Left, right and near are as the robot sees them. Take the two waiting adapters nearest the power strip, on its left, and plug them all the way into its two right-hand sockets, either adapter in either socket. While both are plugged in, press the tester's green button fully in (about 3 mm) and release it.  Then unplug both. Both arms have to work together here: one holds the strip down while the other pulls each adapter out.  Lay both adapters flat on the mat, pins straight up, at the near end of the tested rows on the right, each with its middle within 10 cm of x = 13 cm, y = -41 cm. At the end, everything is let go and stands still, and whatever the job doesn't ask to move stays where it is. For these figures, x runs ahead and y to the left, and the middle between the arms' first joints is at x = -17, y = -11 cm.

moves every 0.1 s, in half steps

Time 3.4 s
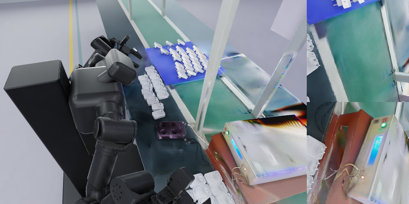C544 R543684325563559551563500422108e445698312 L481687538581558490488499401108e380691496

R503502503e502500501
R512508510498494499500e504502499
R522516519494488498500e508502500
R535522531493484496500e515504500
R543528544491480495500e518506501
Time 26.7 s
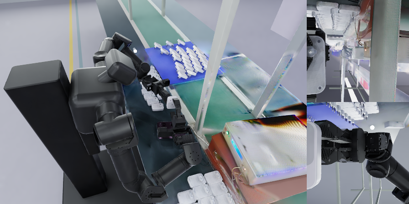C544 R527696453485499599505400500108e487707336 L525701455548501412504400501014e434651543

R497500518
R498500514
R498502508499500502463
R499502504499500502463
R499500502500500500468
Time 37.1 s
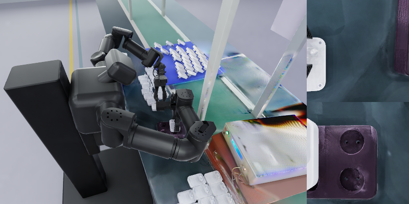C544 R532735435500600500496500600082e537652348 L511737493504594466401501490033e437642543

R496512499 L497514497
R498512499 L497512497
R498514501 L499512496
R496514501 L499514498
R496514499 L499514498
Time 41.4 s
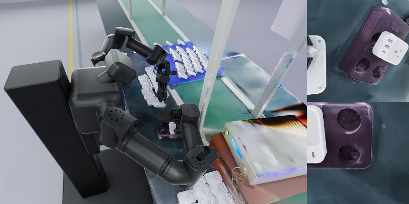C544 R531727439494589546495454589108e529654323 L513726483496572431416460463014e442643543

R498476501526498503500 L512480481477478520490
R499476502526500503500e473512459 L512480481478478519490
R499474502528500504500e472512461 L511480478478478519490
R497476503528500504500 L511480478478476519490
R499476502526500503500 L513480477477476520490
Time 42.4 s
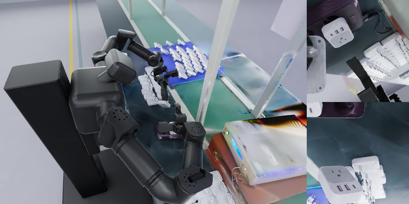C544 R529712443489554584498416554108e519656309 L519713469511535407456418464014e443646542

R499474504527500502500 L511480476478476519490
R499476502526500503500 L510480474478478519490
R499476502526500503500 L508478473475480520490
R501476504526500503500 L506480473475478520490
R499474504526500503500 L506482473477478520490
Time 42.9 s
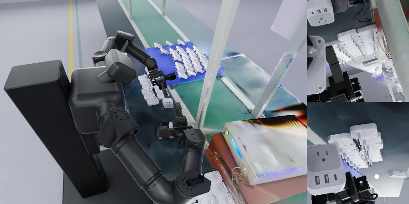C544 R529704445487530595500405530108e517659307 L523707463527518405479405477014e440649543

R499474504526500503500 L506480473477478520490
R494476505528498504500 L508480473475478520490
R496476507528498504500 L505482474475480520490
R496478505526500503500 L503482474477480520490
R496476505526500503500e495530511 L505480476475478520490
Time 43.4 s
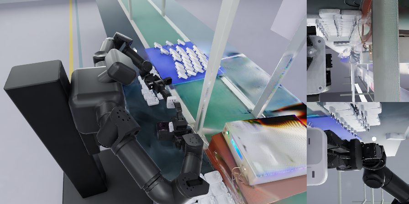C544 R528698446486507599503400507108e516663308 L526702457543505410499400494014e436651543

R499490504514500502500e496524507 L498490485486488511490
L494500492
hold
hold
hold
R499498512
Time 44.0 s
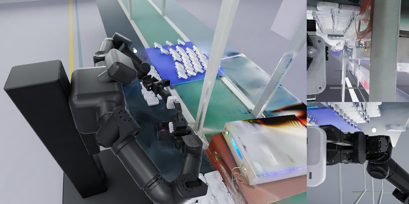C544 R528696447486500599503400501108e516666310 L525701456547501412504400501014e434651543

R497500524501498502500
R497498526
R497498526
R498498527
R498498527499500502500
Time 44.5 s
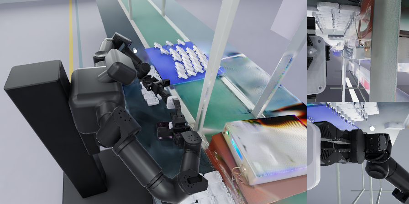C544 R527696452485500599505400500108e518668313 L525701456547501412504400500014e434651543

R501500519
R500500515
R502500507500500500462
R501500502500500500462
R502500501500500500467
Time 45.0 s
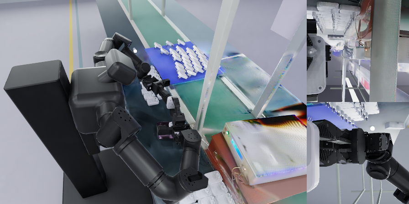C544 R527696455485500599505400500085e519669316 L525701456547502412504400500014e434651543

R500498500500500500482
R500500500500500500490
R500500500500500500490
R500500500500500500490
L500498500500500500540
L500498500500500500540
L500500500500500500535
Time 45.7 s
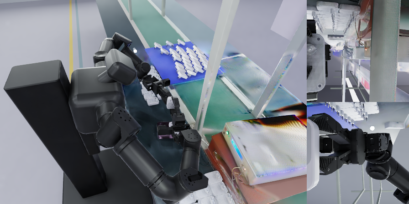C544 R527696455485500599505400500082e519669316 L525700455547501412503400500038e434651543

L500502500500500500517
L500502500500500500506
hold
hold
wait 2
R499504489494500500490 L497500512509500505540
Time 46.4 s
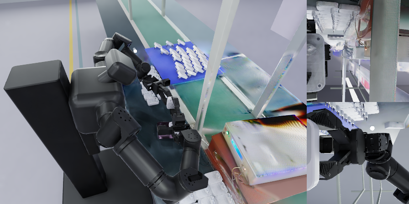C544 R527697455485501599505400501082e519669315 L525701456547503412504400499058e433651543

R498508479488500499490 L495498524516500509540
R498508472486500498490 L500486529518500509540
R498506479490500499490 L500486521515500506524
R496506484486502498490 L498482520517500507512
R495510488478502498490 L496482522520500510505
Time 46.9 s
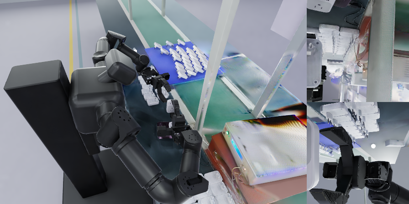C544 R526700450486514598504401515082e517665310 L524701462546522414514403482105e425648543

R495504488476500497490 L500474523521500508500
R498500493488500499490 L500482513513500504500
R498500493488500497490 L500482513513502504500
R497510489480500498490 L495484517519502512500
R495506488476502497490 L499476525522500511500
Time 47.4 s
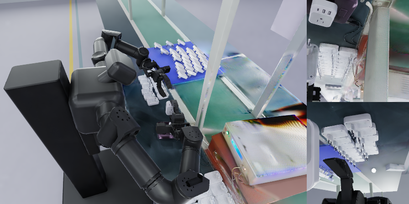C544 R525702448486530594502405531082e517661308 L524698466543538418522408468105e420647543

R496510486470502495490 L500482515533520466500
R490512485468500495490 L501488502543540423500
R492512485466500494490 L501490496543544419500
R494504492480500496490 L500490494525528449500
R493502494482500497490e503502505 L497490495526530447500
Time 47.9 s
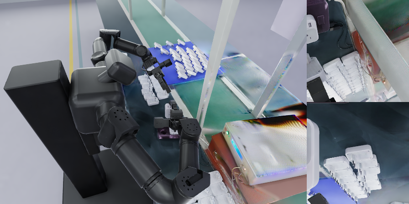C544 R524705445489554583499416555082e517656307 L523696468543544421470424442105e419646543

R491516487470502497490e509504511 L498496499541542424500
R486516490468500497490 L498494493544548415500
R486516490466498496490 L496496493544548415500
R488516490466500494490 L493500494543546419500
R486516492466500494490 L497500497543546419500
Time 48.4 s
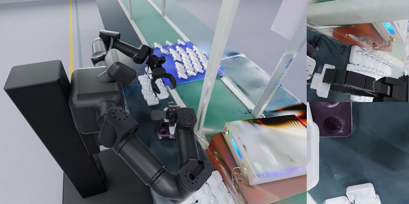C544 R522712440493580559498441580082e522656313 L524695468543544421411508456105e418647542

R484518491466500496490 L498502499543546419500
R490508497482498499490 L498504499524526455500
R490510497482498497490 L501504502523522457500
R495518490472502496490 L501502502533534437500
R490512499480498498490 L502500501525528451500
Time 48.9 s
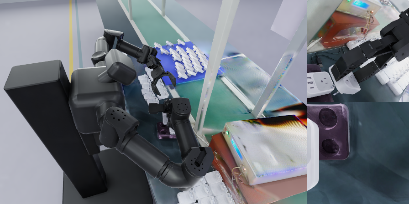C544 R520716438495592539497461592082e528656324 L523696468542544420423563494105e424647543

R492510500482498499490 L503500503518518480500
R498516493476502497490 L501498502519516493500
R492514498478500498490e517508549 L504494501518516495500
R494508500488498499490e508510529 L504496501511508497500
R496508501488500499490 L504496501511508497500
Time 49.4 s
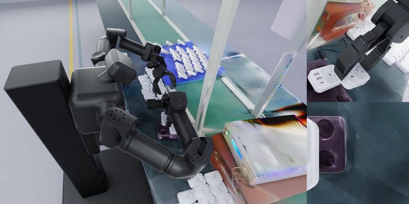C544 R519719437497597524496476597082e532657332 L523696468535551422427568512105e429645544

R499512496484502497490 L502498501513512498500
R496510499484500497490 L504494501513512498500
R497510497484500497490 L503496503513510498500
R498508499488500499490 L504496501509508498500
R500508500494500500490e509480519 L504496501505506497500
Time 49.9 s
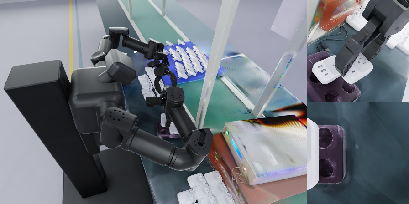C544 R518721436498599511496489599082e534656341 L523696468528560425430566526105e434643544

R500508500494500498490e509476513 L502496501505504497500
R503506497494500498490 L502498501507504498500
R499506498494500498490 L502496499504504499500
R501508498 L502496501504504499500
R498506499496500499490 L502496501
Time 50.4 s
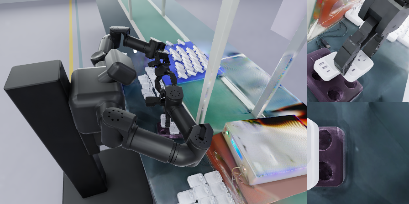C544 R518723435499600507497493600082e536654344 L523696468526563427431565532105e436642543

R501506498e505478510 L502496501502502499500
R500506500496500501490e507474512 L502498501504504499500
R503504497 L502498501504504499500
R501506498496500499490 L502498501504504499500
R499506498 L500500500504504499500
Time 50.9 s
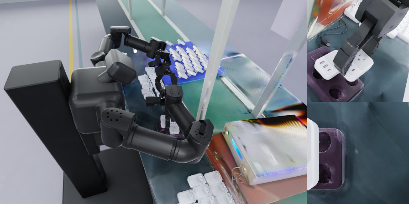C544 R518724435499600504497496600082e537651346 L523696468524565428432564535105e437641543

R500506500496500499490 L500498500504504499500
R501506498e504482514 L500500500504504499500
R500506500496500499490e504478514 L500500500504504499500
R503504497494500498490 L499500502504504499500
R500504500
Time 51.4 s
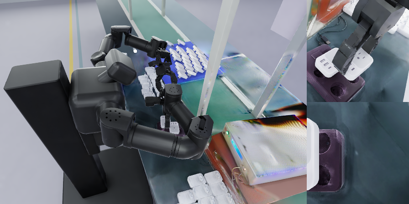C544 R518725435500600501497499600082e537648349 L523696468522567429433564539105e438641543

hold
hold
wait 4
R496506499
R490514497
R488518499
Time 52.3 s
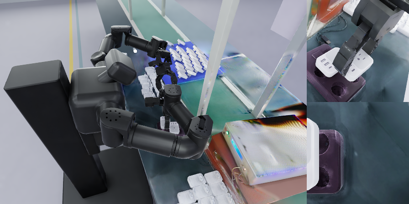C544 R517727435500600500497500600082e537649349 L523696468522567429434564540105e439641543

R485518500
R491512502
R494512500
R496516501e501496504
R496520501e501498504
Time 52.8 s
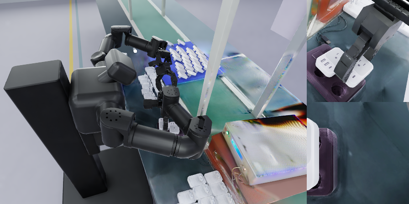C544 R515731435500600500497500600082e537650350 L523696468522567429434564540105e439641543

R500520500
R502520501
R498520499
R498520499
R498518501
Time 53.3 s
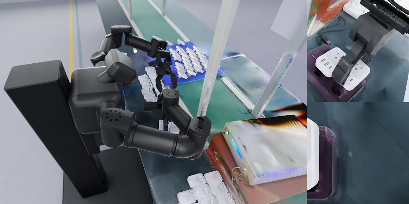C544 R516735434500600500497500600082e537651350 L523696468522567429434564540105e439641543

R498512501
R498512501
R498514501
R498514499
R498512499
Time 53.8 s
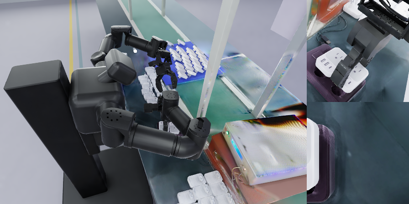C544 R516738434500600500497500600082e537652351 L523696468522567429434564540105e439641543

R498512501
R498510501
R500510500
R500510500
R498510499
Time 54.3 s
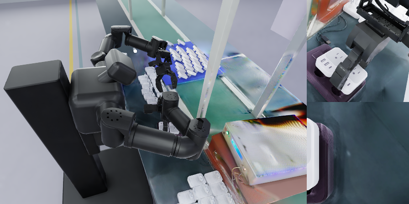C544 R516740435500600500497500600082e537653351 L523696468522567429434564540105e439641543

R500512500
R500510500
R500506500
R500508500
R500510500
R500510500
R500500500
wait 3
R500502500500500500522
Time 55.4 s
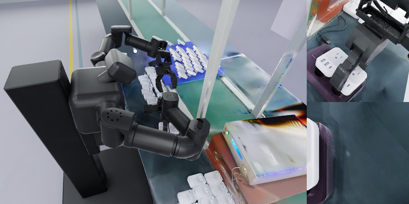C544 R516741435500600500497500600082e537653351 L523696468522567429434564540105e439641543

R500502500500500500522
R500502500500500500517
R500500500500500500508
hold
hold
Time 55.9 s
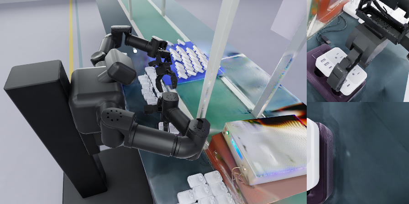C544 R516741435500600500497500600103e537653350 L523696468522567429434564540105e439641543

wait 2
R500466500
R500430500
R522412490513510491500
R541414474525520484500
R550424444528522483460
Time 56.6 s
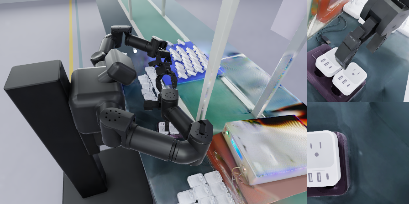C544 R520724430507599510505490599100e535647338 L523696468522567429434564540105e439641543

R553430426528522483460
R556434414528524483464e431490342
R556434414528524483480e411492347
R554438416528524483493
R556436416528524483500
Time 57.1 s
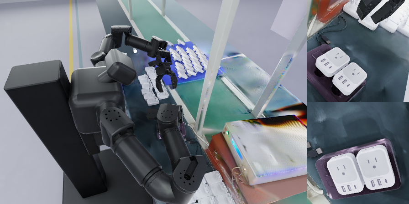C544 R535708411526591532521462590062e516643303 L523696468522567429434564540105e439641543

R555438412528524483500
R557436411528526483500
R533462445515516490500
R512486479503506497500
hold
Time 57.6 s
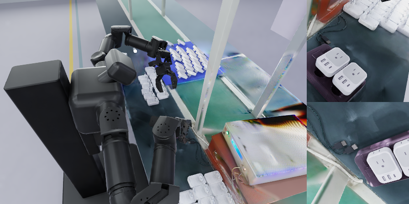C544 R543698397538583541528447580061e492639286 L523696468522567429434564540105e439641543

hold
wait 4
R505500504e504500501
R517500513507504498500e511502505
R534502527516508496500e517504507
R546506534522512496500e524510511
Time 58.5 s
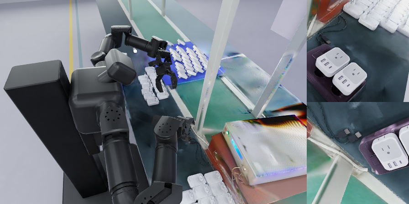C544 R547697401541579545529442576061e494640287 L523696468522567429434564540105e439641543

R560508538527516493500e531516515
R567508541530518490500e532524518
R573512536532522489500e532536520
R576512526535524487500e527548520
R574518511535526487500e519554520
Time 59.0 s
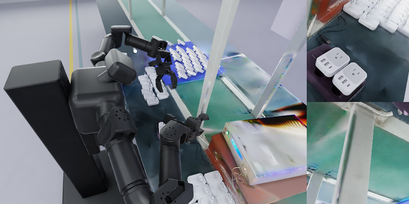C544 R569696410562554557532417545061e502648292 L523696468522567429434564540105e439641543

R573520494533530487500e511558518
R564522479529530486500e505562518
R554522466523530484500e496560515
R543524454518530487500e490554512
R529524456514524489500e487546509
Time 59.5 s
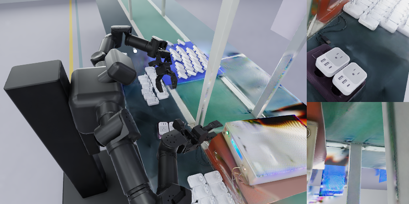C544 R585698403583530548525405516061e502661296 L523696468522567429434564540105e439641543

R519520462509518490500e488534507
R510516474506512495500e491520504
R503510490e498510501
hold
hold
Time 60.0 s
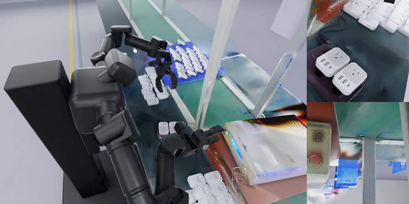C544 R587700399587526543523403511061e501665296 L523696468522567429434564540105e439641543

hold
hold
R500500500500500500460
R501500502500500500460
R503500503500500500460
R505502504500500500467
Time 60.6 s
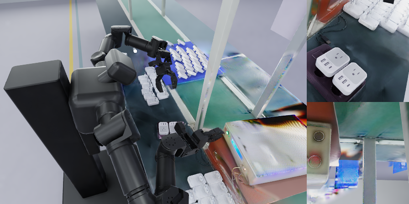C544 R588700399587526542523403511017e501666297 L523696468522567429434564540105e439641543

R505500504500500500478
R503500505500500500490
R501500504
R503500503
R505500504
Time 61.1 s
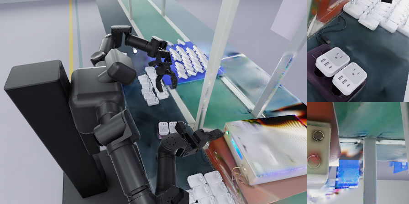C544 R588701399587526542523403511000e502667298 L523696468522567429434564540105e439641543

R505500506
R503500505
hold
R503500503
R503500505
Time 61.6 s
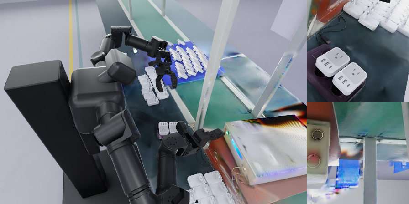C544 R589701400587526542523403511000e502667298 L523696468522567429434564540105e439641543

R503500505
R505500506
R505500504
R503500503
R501500502
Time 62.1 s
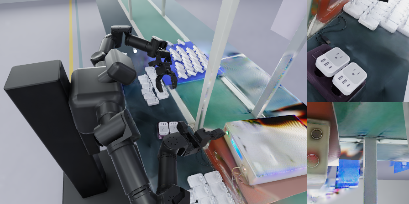C544 R590701400587526542523403511000e502668299 L523696468522567429434564540105e439641543

R503500505
R505498506
R505498504
R505498504
R503500503
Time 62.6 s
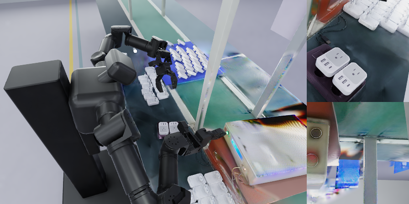C544 R591701401587526542523403511000e503668299 L523696468522567429434564540105e439641543

R503500503
R503498503
R505498504
R503498503
R503498503
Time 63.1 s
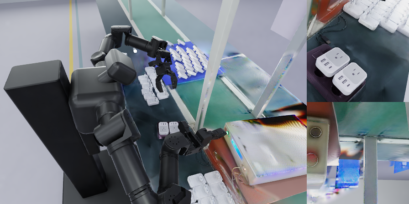C544 R592701401587526542523403511000e503668299 L523696468522567429434564540105e439641543

R503498503
R505498504
R503500503
R503500503
R505498504
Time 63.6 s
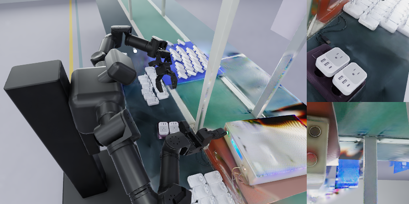C544 R593701401587526542523403511000e503668300 L523696468522567429434564540105e439641543

R506498502
R504498501
R504498501
R506498502
R508498502
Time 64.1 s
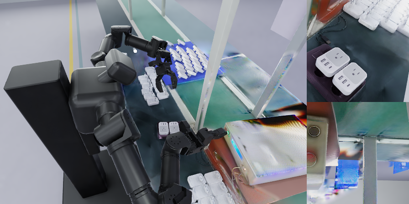C544 R593701402587526543524404511000e504668300 L523696468522567429434564540105e439641543

R500500500
R500500500
hold
hold
R481486494
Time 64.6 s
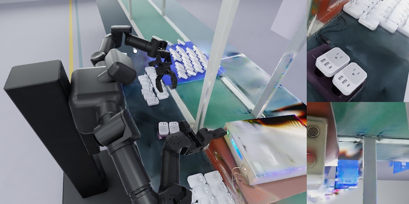C544 R593701402587526542524403511000e504669300 L523696468522567429434564540105e439641543

R462474489
R440464491494482505500
R427460493487468509500
R430448484484466506500
R428450489484464506500
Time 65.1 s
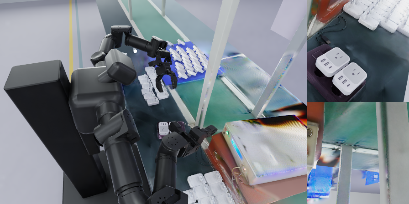C544 R578693400576534556526406522000e497648289 L523696468522567429434564540105e439641543

R433446487484466504500
R433446487484466504500
R462464489489480501500
R496484491496496499500
hold
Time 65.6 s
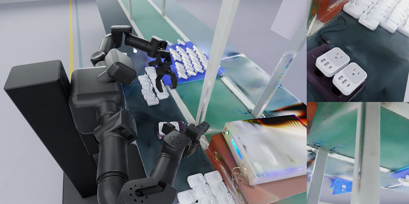C544 R566684398561542567523409536000e485625285 L523696468522567429434564540105e439640543

hold
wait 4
L501506498504502501500e509498498
L500522492512510501500e528494496
L502542486524520505500e555490491
L504558480533528508500e582490482
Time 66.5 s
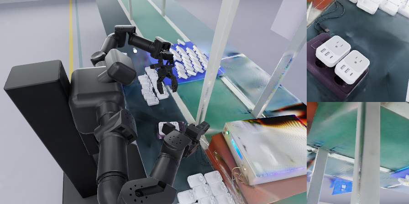C544 R566684399561542567523409536000e485625285 L523701467516574434436558551105e445639542

L506570473540532505500e598492470
L510572465543538504500e610496459
L515570456545542503500e621504444
L521566448544542500500e621510429
L523558436540542497500e614516417
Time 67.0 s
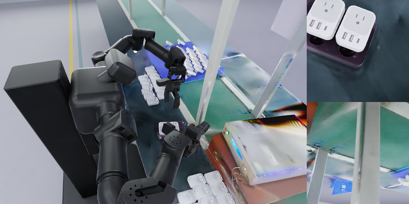C544 R566684399561542567523409536000e485625285 L527720457495596472464525590105e476639527

L523548428537540494500e601522411
L519536420532536491500e587526409
L515528419526532491500e569526412
L511520426519526493500e554522422
L509512442512518493500e536518440
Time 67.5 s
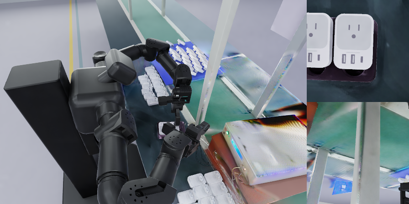C544 R566684399561542567523409536000e485625285 L531727440498600497493503600105e495644507

L504506464506510495500e518512466
L500504485e506506487
hold
hold
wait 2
R501504502e502508499
